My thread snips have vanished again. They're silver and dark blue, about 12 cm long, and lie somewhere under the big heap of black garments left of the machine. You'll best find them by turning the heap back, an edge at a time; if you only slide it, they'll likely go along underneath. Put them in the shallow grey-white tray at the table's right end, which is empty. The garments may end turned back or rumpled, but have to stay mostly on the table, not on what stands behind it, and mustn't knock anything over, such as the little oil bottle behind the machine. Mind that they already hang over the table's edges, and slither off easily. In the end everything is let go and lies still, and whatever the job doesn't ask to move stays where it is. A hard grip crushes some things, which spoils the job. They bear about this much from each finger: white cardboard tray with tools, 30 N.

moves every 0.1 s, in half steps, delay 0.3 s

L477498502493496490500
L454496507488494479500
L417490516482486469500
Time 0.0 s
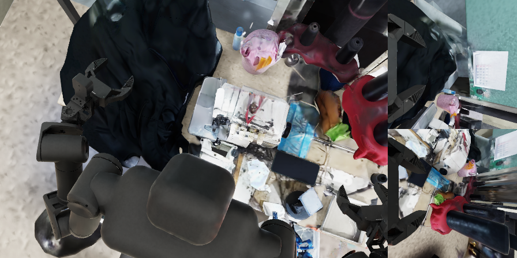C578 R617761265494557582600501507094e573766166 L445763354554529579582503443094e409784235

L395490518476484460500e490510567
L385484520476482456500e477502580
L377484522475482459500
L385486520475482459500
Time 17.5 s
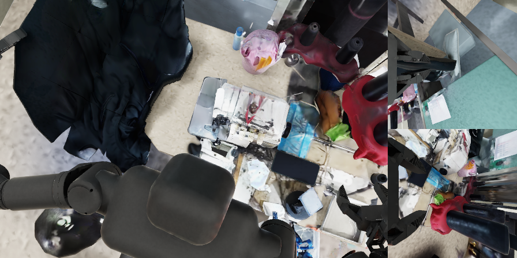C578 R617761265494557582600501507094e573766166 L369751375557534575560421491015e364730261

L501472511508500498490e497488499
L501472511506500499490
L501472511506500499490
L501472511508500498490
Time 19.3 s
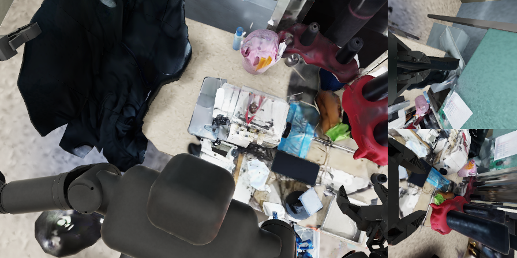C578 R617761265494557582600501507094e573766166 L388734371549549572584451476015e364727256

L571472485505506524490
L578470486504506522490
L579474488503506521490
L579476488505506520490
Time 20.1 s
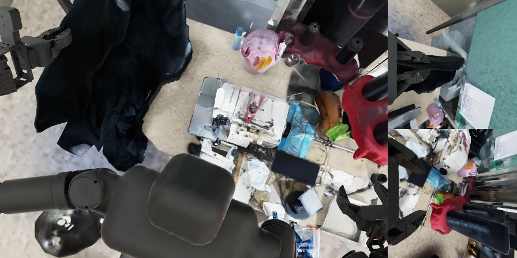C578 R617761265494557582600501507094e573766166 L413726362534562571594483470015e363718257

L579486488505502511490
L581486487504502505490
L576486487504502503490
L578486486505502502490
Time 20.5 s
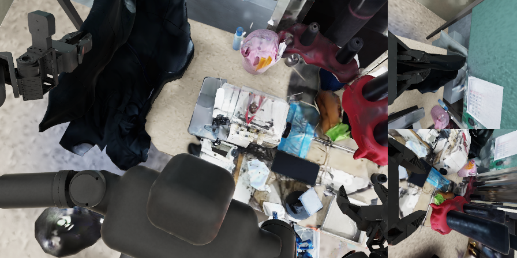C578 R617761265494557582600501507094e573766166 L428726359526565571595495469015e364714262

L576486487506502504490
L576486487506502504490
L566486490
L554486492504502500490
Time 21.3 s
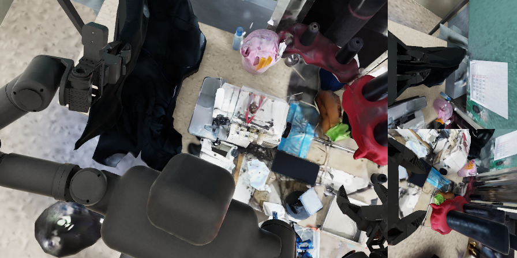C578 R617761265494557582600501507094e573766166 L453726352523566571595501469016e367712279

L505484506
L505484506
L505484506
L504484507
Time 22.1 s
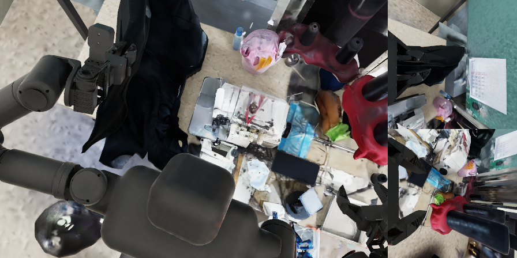C578 R617761265494557582600501507094e573766166 L455725351524566572595501468016e368712283

hold
hold
hold
hold
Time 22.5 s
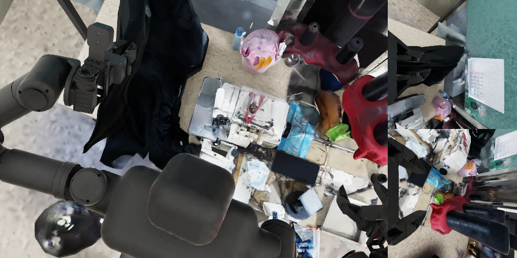C578 R617761265494557582600501507094e573766166 L456724352524565572595500468016e368712283

hold
L512502497501504502490
L522502494501510502490
L538502486500518500490
L548504483498522501490
L554504483498522501490
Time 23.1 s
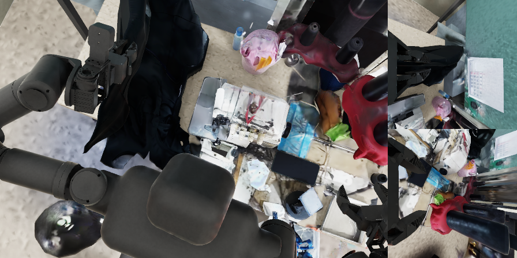C578 R617761265494557582600501507094e573766166 L457724352525564572594501467016e369712284

L554504483499522498490
L543504483499520498490
L533504486498516501490
L524504490498510501490
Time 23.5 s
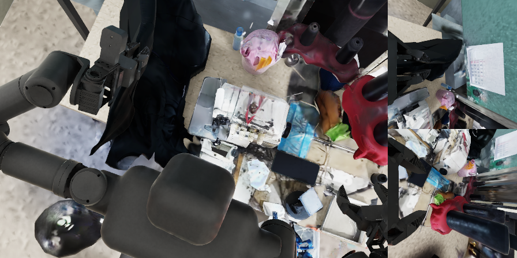C578 R617761265494557582600501507094e573766166 L466724349534564569589502454018e371712289

L519504493498508501490
L509506496498504501483
L504504498498502501484
L501504497498502501484
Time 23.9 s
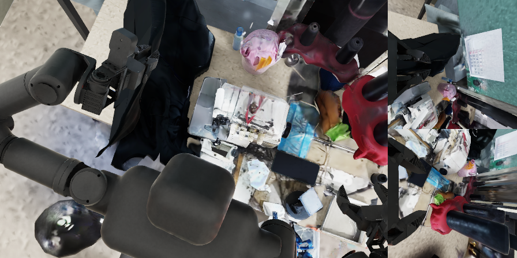C578 R617761265494557582600501507094e573766166 L472724347540564565584502446017e373712293

L499504498498500501484
hold
hold
hold
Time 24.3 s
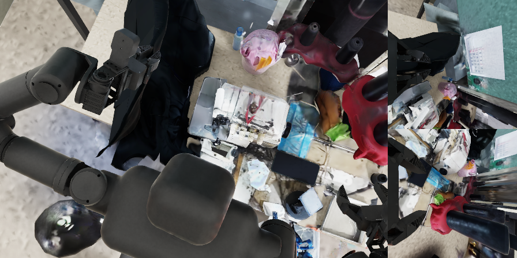C578 R617761265494557582600501507094e573766166 L473724347541564565583502445016e374712294

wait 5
L512500497500502500490
L522500494
L534500488500506500490
L543498483503508501490
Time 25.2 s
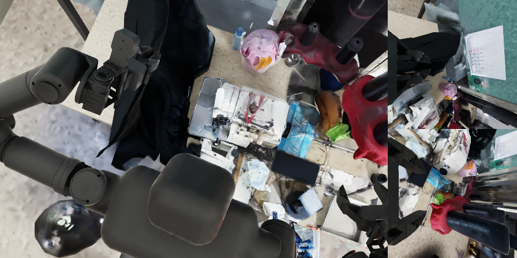C578 R617761265494557582600501507094e573766166 L473725346541565564584502445016e374712294

L534504483501506502490
L523510484
L495520489498494501490
L474528493496490502490
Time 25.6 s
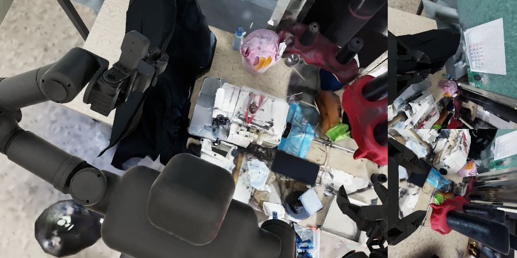C578 R617761265494557582600501507094e573766166 L479725345542565563582502443016e377713299

L456534497495486503490
L454536498495484503490
L454536498495482503490
L453538499495480503490
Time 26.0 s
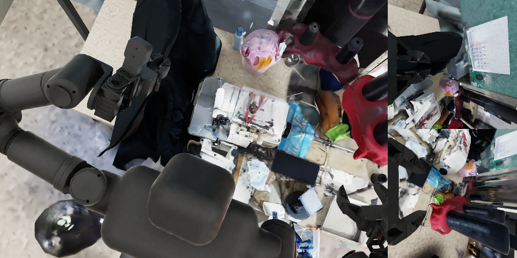C578 R617761265494557582600501507094e573766166 L478728342540566564584501446015e376713298

L453534500495482503490
L459532502495486504490
L468526502495488504490
L472526502495490504490
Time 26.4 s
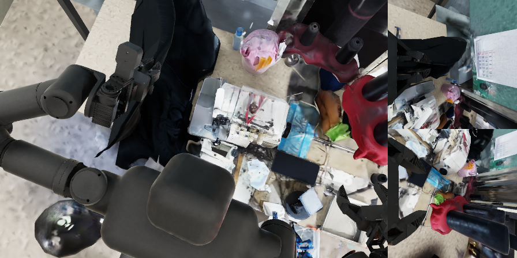C578 R617761265494557582600501507094e573766166 L472733341534568565589499455013e372713291

L477522502495492504490
L481520503496494506490
L484518503498496505490
L486518503
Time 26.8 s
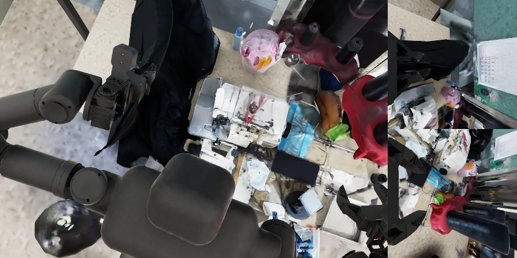C578 R617761265494557582600501507094e573766166 L469734341531568566591498459011e370713287

L486516503
L486516503497498504490
L486516503497498504490
L486516503498496505490
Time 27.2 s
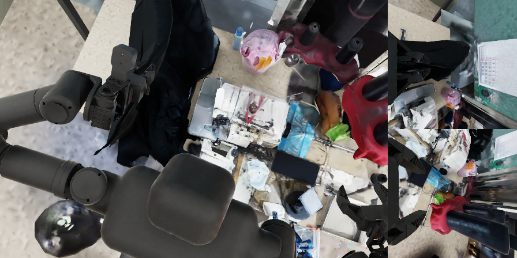C578 R617761265494557582600501507094e573766166 L468735341530568567592498460011e370713286

L486516503498496505490
L486516503496496506490
L487516502495498504490
L490514503
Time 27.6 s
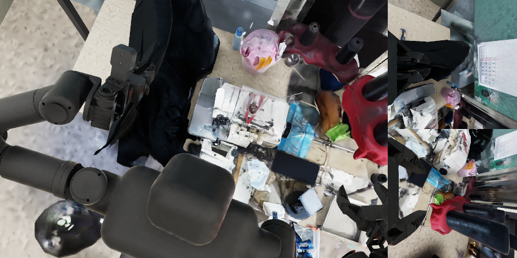C578 R617761265494557582600501507094e573766166 L468735341530568567592498460011e370713286

L490514503
L490514503
L490514503
L490514503497498504540
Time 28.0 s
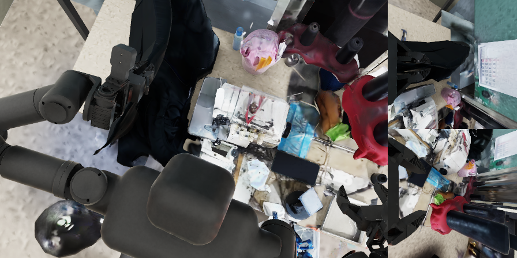C578 R617761265494557582600501507094e573766166 L468735341530569566592498460010e370713286

L490514503497498504540
L491516500497498504540
L493520495496500506522
L493516495497500504509
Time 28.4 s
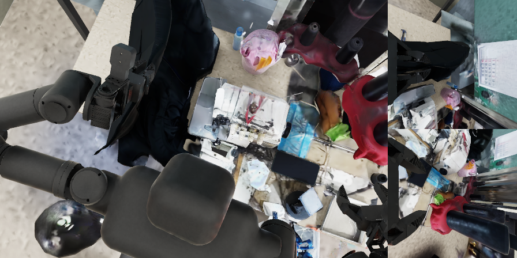C578 R617761265494557582600501507094e573766166 L467735342530568567592498461024e370713286

L497510495
L496506497
L497504499
hold
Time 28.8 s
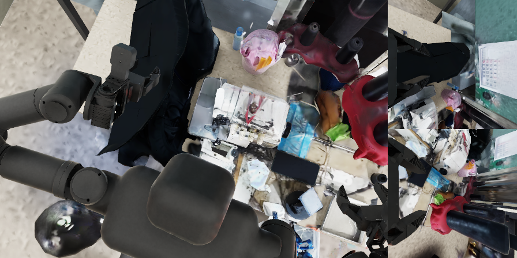C578 R617761265494557582600501507094e573766166 L467736342529569566592499461054e370713286

hold
hold
L500474496
L498448492
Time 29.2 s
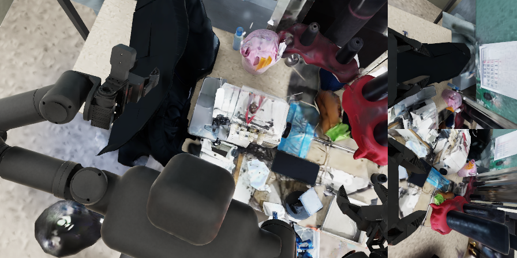C578 R617761265494557582600501507094e573766166 L466737341528569566592499461055e370713286

L476424501509504496500
L449420509516504492500
L407450528524500490500
L391482537528500489500
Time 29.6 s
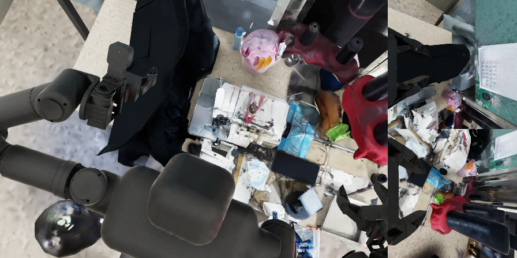C578 R617761265494557582600501507094e573766166 L465731340528570566592500461055e369712284

L376504538525498488500
L383506535524500486500
L385514534524500486500
L391522533526502485500
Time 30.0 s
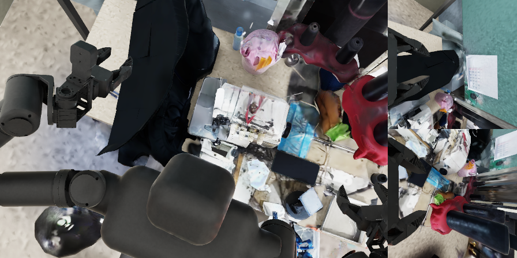C578 R617761265494557582600501507094e573766166 L448724346535556576591500458055e364716260

L426534521514520491500
L470524506503522496500
L478520506498526501500
L482518504498522501500
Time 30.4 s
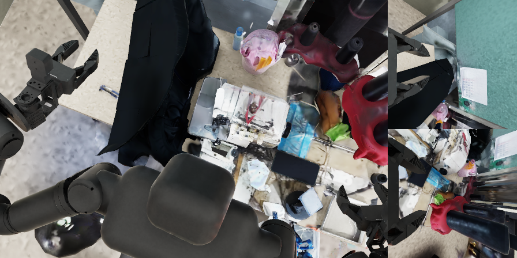C578 R617761265494557582600501507094e573766166 L426728352542540582589502454055e367735239

L478538504495530503500
L477554502496544506500
L472574502492550506500
L474580502490550507500
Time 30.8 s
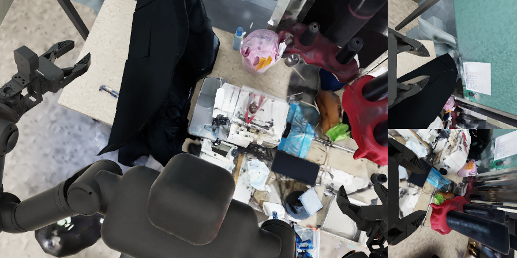C578 R617761265494557582600501507094e573766166 L421733353556541572578502438055e369742240

L478578506491552509500
L478576506493552508500
L480576505492552506500
L482574504491552509500
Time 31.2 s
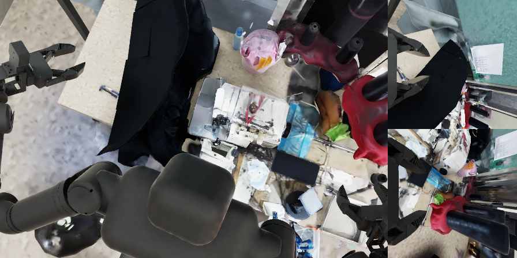C578 R617761265494557582600501507094e573766166 L416746353575546547552503414055e368739243

L489580505494550516500
L495584503500548522500e502484586
L504586498503546525500e506482581
L509582500505546524500
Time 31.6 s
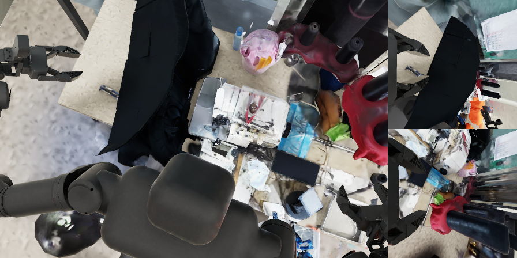C578 R617761265494557582600501507094e573766166 L412761352584553514516501401055e365734257

L509584496504548527500
L508588494502548528500
L508574494501540524500
L505562497502532521500
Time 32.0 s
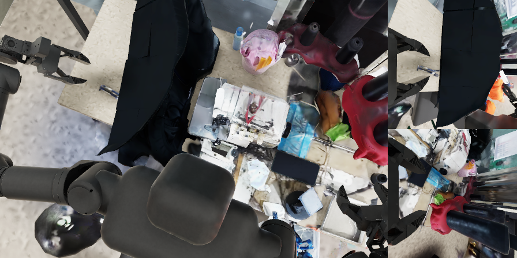C578 R617761265494557582600501507094e573766166 L413779351574566490482505402055e366730273

L504542498501522515500
L503528501500516509500
L501512502500508504500
L502502504
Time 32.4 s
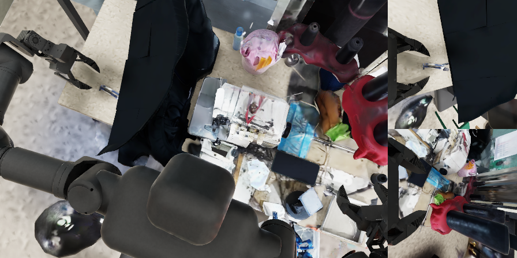C578 R617761265494557582600501507094e573766166 L414792350558577474457502410055e370724287

L502498504
L504498503
L504498503
L504498505
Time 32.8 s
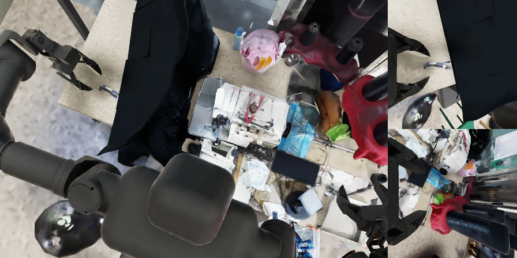C578 R617761265494557582600501507094e573766166 L414795350555578471453500412055e372722290

L504498505
L502498504
hold
hold
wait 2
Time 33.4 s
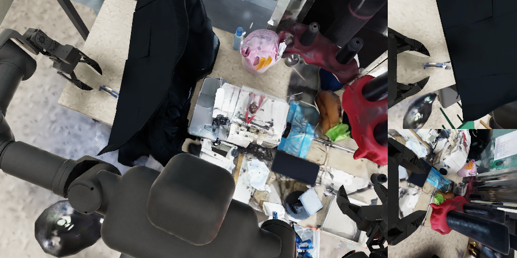C578 R617761265494557582600501507094e573766166 L414795350554579471452500412055e372722291

hold
L507512496500500500493
L514524493500500500493
L521540488500502500495
L524548486
L517544485
L511536486
L507526492
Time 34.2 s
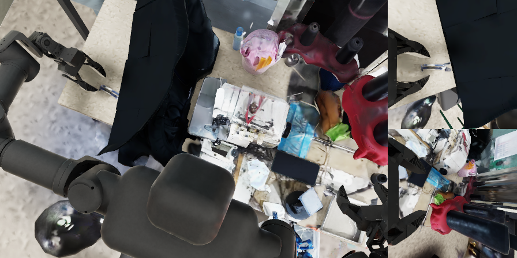C578 R617761265494557582600501507094e573766166 L418800350555579472453502412049e373722292

L504522494
L503516496
L500512496
L499506498
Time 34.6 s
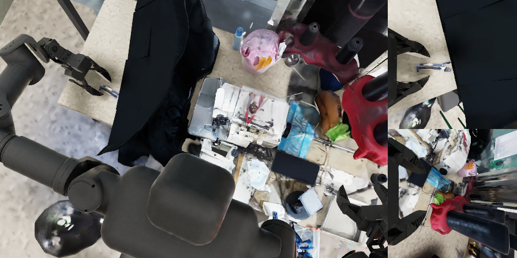C578 R617761265494557582600501507094e573766166 L420806348555579471452501412049e374722294

hold
hold
hold
hold
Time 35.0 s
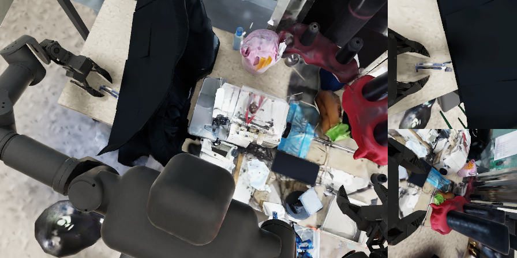C578 R617761265494557582600501507094e573766166 L420808348555579471452501412049e374722295

L500500500500500500460
L500500500500500500460
L500500500500500500468
L500500500500500500487
L500500500500500500491
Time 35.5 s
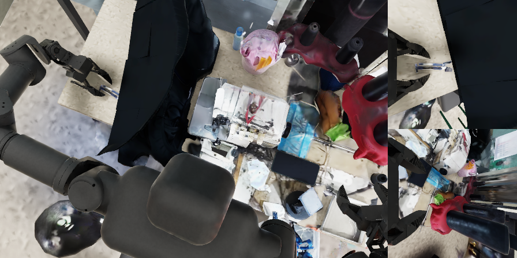C578 R617761265494557582600501507094e573766166 L420808348555579471452501412032e375722295

L500500500500500500491
L500500500500500500491
hold
hold
